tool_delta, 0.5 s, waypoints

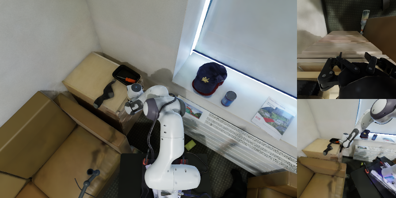R -157 1435 695, -20 97 13, -51 1 -86, 89. Camera 1365, 0 89 46, 100 0 0

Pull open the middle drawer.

R534503497499499500501
